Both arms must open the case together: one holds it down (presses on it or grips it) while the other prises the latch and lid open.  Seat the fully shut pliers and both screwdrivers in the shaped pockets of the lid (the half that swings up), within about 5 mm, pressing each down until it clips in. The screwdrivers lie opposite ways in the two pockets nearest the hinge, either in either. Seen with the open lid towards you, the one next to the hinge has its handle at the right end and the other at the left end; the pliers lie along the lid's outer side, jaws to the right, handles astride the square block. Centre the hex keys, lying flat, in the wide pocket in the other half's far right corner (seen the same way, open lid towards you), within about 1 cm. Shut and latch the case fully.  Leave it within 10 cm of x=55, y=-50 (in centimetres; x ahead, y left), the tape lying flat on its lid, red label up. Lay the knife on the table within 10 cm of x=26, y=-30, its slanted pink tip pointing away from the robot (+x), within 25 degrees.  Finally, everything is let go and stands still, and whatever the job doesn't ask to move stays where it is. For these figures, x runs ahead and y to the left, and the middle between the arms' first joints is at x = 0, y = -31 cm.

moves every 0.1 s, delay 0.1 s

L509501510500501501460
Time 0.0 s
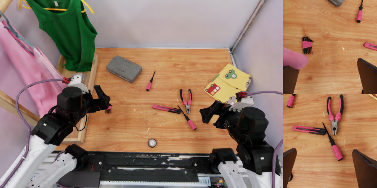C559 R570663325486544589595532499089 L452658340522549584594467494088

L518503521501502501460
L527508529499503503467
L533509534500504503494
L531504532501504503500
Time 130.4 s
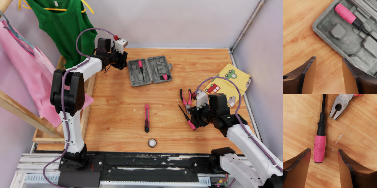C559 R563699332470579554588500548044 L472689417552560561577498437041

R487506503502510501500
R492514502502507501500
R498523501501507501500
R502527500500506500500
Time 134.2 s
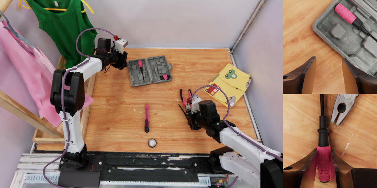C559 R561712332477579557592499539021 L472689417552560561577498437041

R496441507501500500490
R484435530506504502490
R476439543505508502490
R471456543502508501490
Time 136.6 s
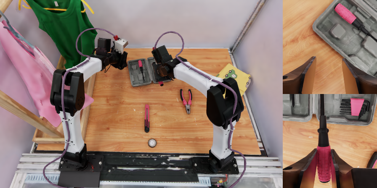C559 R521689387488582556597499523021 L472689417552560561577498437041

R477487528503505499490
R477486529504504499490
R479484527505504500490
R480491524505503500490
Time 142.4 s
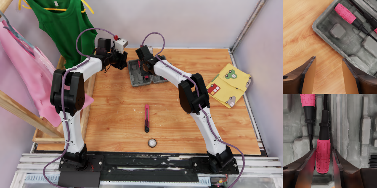C559 R505705409492578563599499514028 L472689417552560561577498437041

R506498491495500497500
R504490493496500498500
R503482496497500499500
R501482498
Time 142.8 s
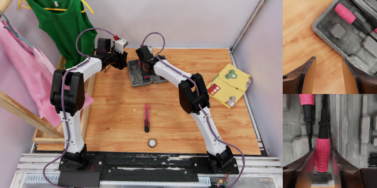C559 R506705408494579561599498514028 L472689417552560561577498437041

R500482500
R500485500
R500488500
R499487501
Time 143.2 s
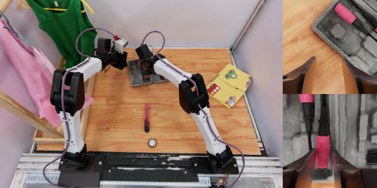C559 R506704407494580560599497514028 L472689417552560561577498437041

R499487501
R499488502
R499491501
R500494500
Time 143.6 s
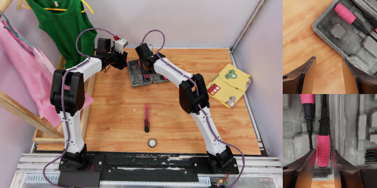C559 R506702408494580560599497513028 L472689417552560561577498437041

R499495501
R499495501
R499495501
R499496501
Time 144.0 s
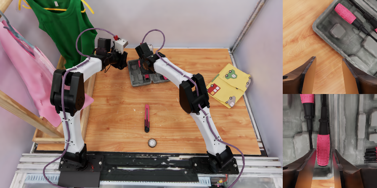C559 R506702407494580560599497513028 L472689417552560561577498437041

R499497500
R498497500
R499497500
R499497500
R500497501
R500497501
R500497501
R499497500
R499497501
R500497501
R500497501
R500497501
R498501502502500501500
R498506504
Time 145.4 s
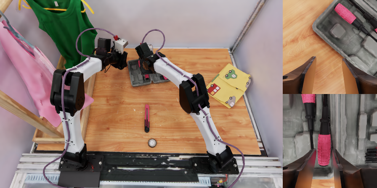C559 R505702407493580560599498514028 L472689417552560561577498437041

R498510503
R500513502
R501516499
R502519497499500499500
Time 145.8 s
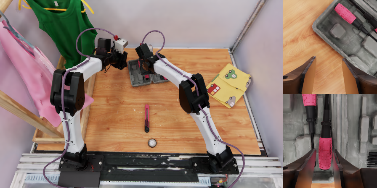C559 R505704408492579561599499514028 L472689417552560561577498437041

R502514497
R501509498
R502509497499500498472
R503509497498500498472
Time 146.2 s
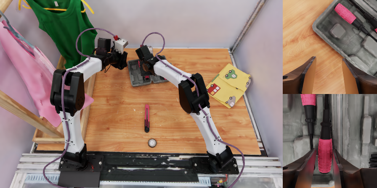C559 R505705408492578562599499514025 L472689417552560561577498437041

R503509497498500498479
R504509497498500498479
R503509497498500498479
R503509497
R503509496
R503504496
R503500496
R504498494
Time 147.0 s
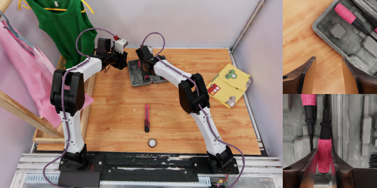C559 R505705408492578562599499514021 L472689417552560561577498437041

R504496492499500499490
R505496489
R506497487
R505497487498500498490
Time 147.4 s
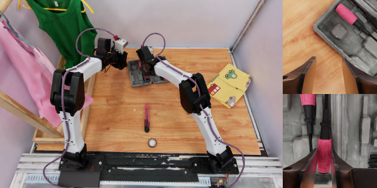C559 R506705407492578562599499514021 L472689417552560561577498437041

R502497490
R501497492
R500497492
R501497492
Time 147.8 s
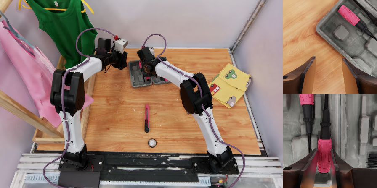C559 R506705406492578562599499513021 L472689417552560561577498437041

R500497493
R500497493
R500497493
R500498494
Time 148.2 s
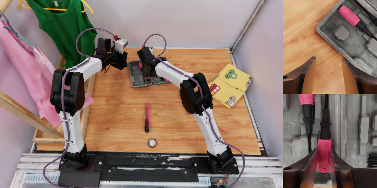C559 R507705406492578562599499513021 L472689417552560561577498437041

R499498495
R499498497
R499499499
hold
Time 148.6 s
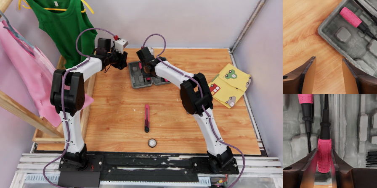C559 R507705404494579561599497513021 L472689417552560561577498437041

hold
R498499501
R498499501
R498499501
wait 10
R500495499499499500490
R501490498
R500485499
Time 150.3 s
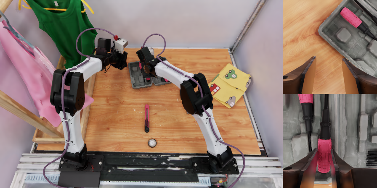C559 R507704404494580560599497514021 L472689417552560561577498437041

R499482500501500501490
R499482499503500501490
R498484499505501502490
R499484499505501503490
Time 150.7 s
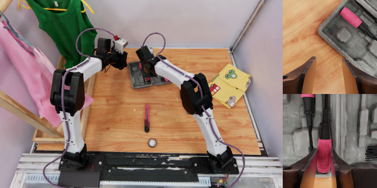C559 R507703402494581558599497515021 L472689417552560561577498437041

R501489500505501502490
R501493504505501502490
R502497507504501502490
R501497508505501502490
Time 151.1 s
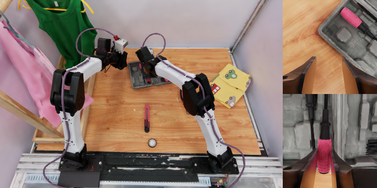C559 R507702399494582557599497515021 L472689417552560561577498437041

R500495509505501502490
R500495509505501502490
R500493509505502502490
R500493509505501502490
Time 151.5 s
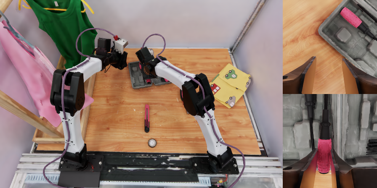C559 R507703399494582557599497515021 L472689417552560561577498437041

R500493509505501502490
R500494508505501502490
R501494507504501501490
R502493506503501501490
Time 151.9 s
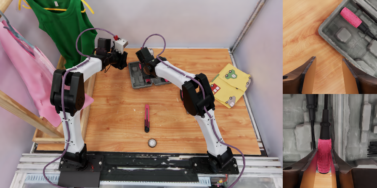C559 R506703400493581559599498515021 L472689417552560561577498437041

R502494505
R503495504
R504498502
R504500501
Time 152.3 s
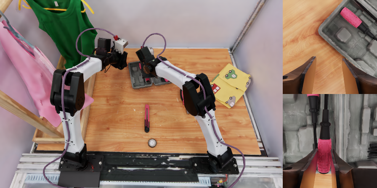C559 R506701401491579560599499515021 L472689417552560561577498437041

R503501500
R502501500
R501501499
R501501499
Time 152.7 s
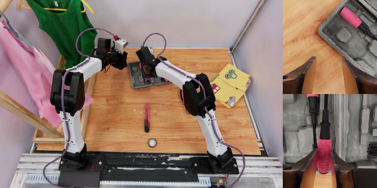C559 R506701401492579561599499515021 L472689417552560561577498437041

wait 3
R503504503
R505507507501500500490
R505512506
R504517506
R503521502
R501522500499499499490
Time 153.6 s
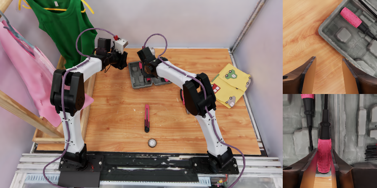C559 R507703402493579561599499514021 L472689417552560561577498437041

R500518500
R500513501
R499513501499499499514
R500513501499499499507
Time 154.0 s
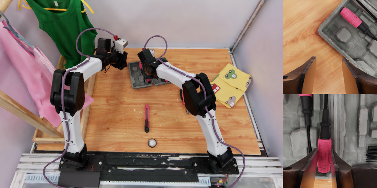C559 R508705402493579561599499514021 L472689417552560561577498437041

R500513500499499499506
R500513500
R501513500
R501513499
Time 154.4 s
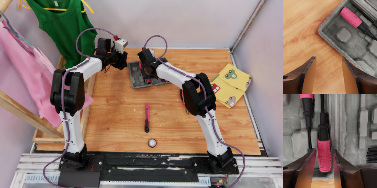C559 R507704402492578562599499514028 L472689417552560561577498437041

R501513498
R503508496496500498500
R504502493495500497500
R503492496497500498500
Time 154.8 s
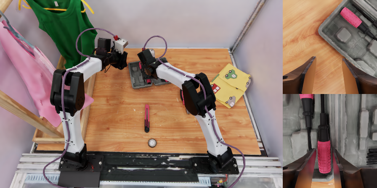C559 R507705402492578562599499514028 L472689417552560561577498437041

R501482499498500500500
R500482501
R499484502
R499488500
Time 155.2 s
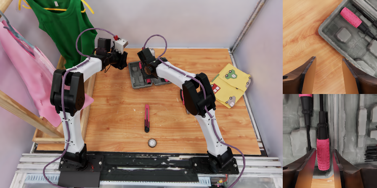C559 R508704402493579561599498514028 L472689417552560561577498437041

R500491499
R499491499
R499491499
R498491500
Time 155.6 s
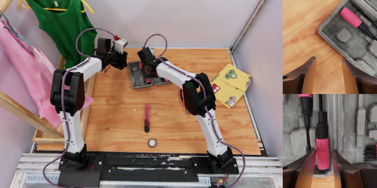C559 R508703402493579561599498514028 L472689417552560561577498437041

R498493500
R498495500
R499497499
hold
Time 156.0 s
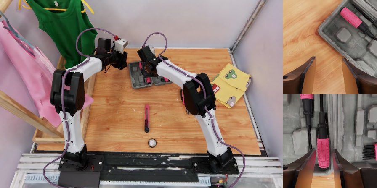C559 R508701402493579560599498514028 L472689417552560561577498437041

hold
hold
R500500503499500499480
R500501506498500498480
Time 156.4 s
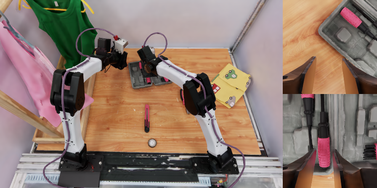C559 R508701402493580560599498515025 L472689417552560561577498437041

R498501514498500498487
R497507519
R498515517498500498500
R499519513497499498500
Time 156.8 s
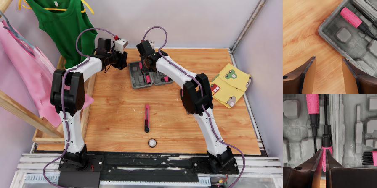C559 R506696408491577563599500514006 L472689417552560561577498437041

R500518507497499497500
R498517505499499499500
R498519502500499499500
R498521500
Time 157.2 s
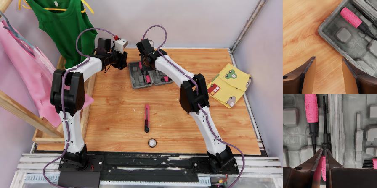C559 R505698411492578562599500513006 L472689417552560561577497437041

R499522499
R498518500
R499519499500499499500
R499517498
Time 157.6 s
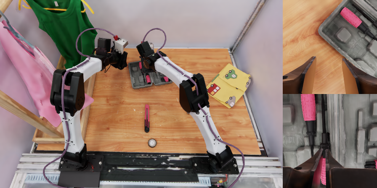C559 R506702410492579561599499513006 L472689417552560561577497437041

R498512500500499499500
R498510500
R498506500
R498506501
